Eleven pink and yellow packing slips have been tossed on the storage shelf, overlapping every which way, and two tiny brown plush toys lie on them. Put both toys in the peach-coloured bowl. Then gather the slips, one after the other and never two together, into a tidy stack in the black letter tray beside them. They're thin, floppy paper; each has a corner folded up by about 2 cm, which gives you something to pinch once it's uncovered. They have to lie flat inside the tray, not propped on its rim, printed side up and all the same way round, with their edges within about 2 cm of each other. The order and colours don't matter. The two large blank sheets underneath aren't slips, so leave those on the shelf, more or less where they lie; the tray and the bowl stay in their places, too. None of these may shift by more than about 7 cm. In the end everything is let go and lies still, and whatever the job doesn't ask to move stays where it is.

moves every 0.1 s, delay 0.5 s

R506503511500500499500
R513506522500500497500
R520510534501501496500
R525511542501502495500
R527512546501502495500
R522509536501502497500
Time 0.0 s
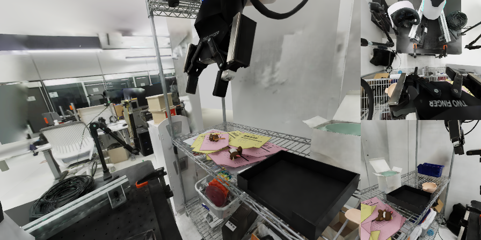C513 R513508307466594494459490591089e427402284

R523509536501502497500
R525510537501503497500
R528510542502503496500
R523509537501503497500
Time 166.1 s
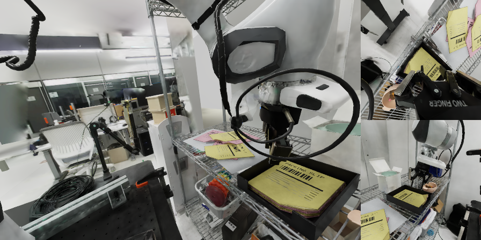C513 R559557331508596528541471587056e462423300

R495501533497505500500
R496502535497506500500
R497503537497506500500
R497504541497507500500
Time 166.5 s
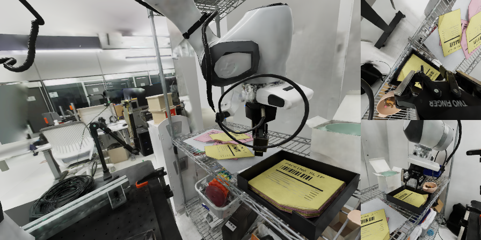C513 R557557342509596527544472585056e460423304

R500505536497506499500
R502506539497506499500
R503507541497506499500
R503508545497507499500
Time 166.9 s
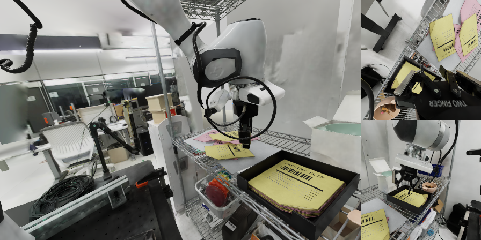C513 R553556353510596526548472583056e458423309

R505508538497506499500
R505509540497506499500
R505509542497506499500
R505509547497506499500
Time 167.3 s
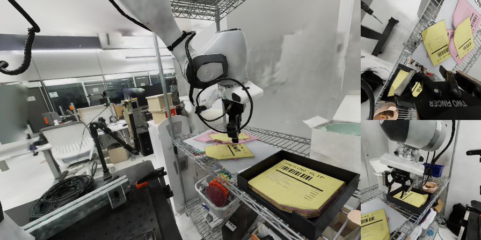C513 R550555364512596526552472581056e456424314

R505509541497505499500
R504510542497505499500
R504511543497506499500
R503511547497507499500
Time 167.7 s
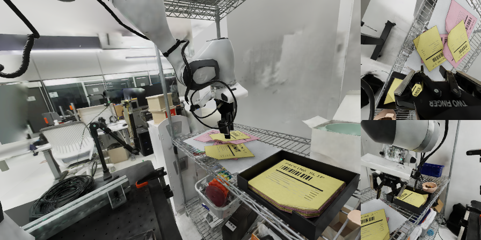C513 R547556376513596525556472578056e454426319

R503511541497506499500
R502512543497504500500
R502514545497503500500
R502515548497503500500
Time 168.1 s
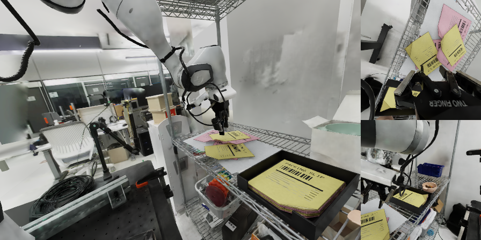C513 R545556389515596524559472575056e452430326

R503514541496503500500
R504522539496502500500
R506530538496502500500
R508533535497501500500
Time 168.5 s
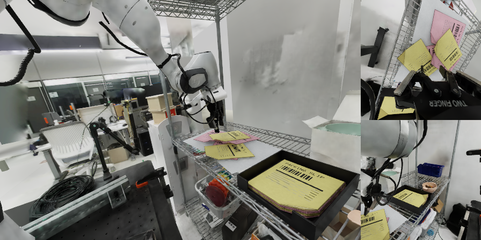C513 R544557400517596524562471573056e450434331

R510540528497501500500
R511542522497501500500
R511540517497501501500
R509532514
